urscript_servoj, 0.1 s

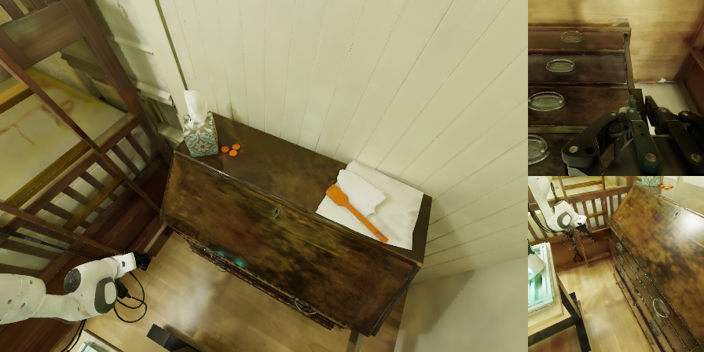R joints 70 50 -21 -140 21 203 42, 406 273 -72, 43 -4 -90, 7 100 -1, 18. Camera 425 -304 1021, 47 20 -86, 39 -92 0
servoj([1.2298, 0.8669, -0.3668, -2.4473, 0.3750, 3.5350, 0.7332])
rq_move(203)

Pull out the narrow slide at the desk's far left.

servoj([1.3128, 0.7919, -0.2874, -2.5854, 0.4210, 3.5435, 0.8023])
rq_move(255)
